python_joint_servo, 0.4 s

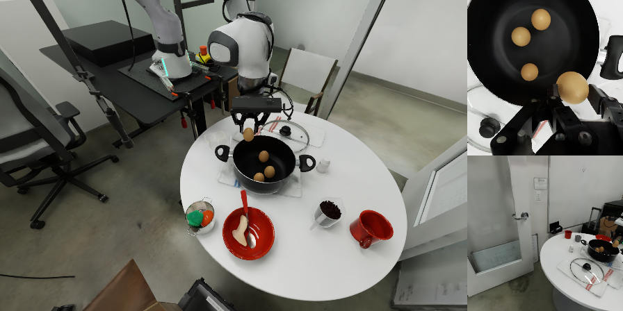R joints -30 32 15 -130 -24 161 -121, 511 -116 192, 3 -3 -100, -81 -59 -1, 39. Camera 775 -556 631, -40 53 -75, 79 61 1
arm.servo_j([-0.528, 0.552, 0.254, -2.276, -0.416, 2.816, -2.117])
arm.gripper.move(0.039)

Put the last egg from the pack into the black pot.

arm.servo_j([-0.523, 0.649, 0.271, -2.148, -0.389, 2.748, -2.126])
arm.gripper.move(0.000)
